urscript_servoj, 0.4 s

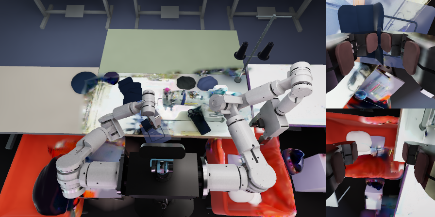R joints -3 106 -61 107 -116 -147 -17, 258 -518 331, -3 -1 -100, 100 2 -3, 101. L joints -139 -103 155 -97 -46 121 -33, 415 79 61, 1 -1 -100, -83 -56 0, 16. Camera -129 -10 1393, 46 2 -89, 2 -100 -1
servoj([-0.0519, 1.8551, -1.0718, 1.8612, -2.0169, -2.5619, -0.3026]) # right
rq_move(0) # right
servoj([-2.4193, -1.7941, 2.7005, -1.6935, -0.8101, 2.1176, -0.5797]) # left
rq_move(214) # left

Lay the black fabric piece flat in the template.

servoj([-2.3926, -1.8138, 2.7296, -1.7195, -0.7972, 2.1291, -0.5458]) # left
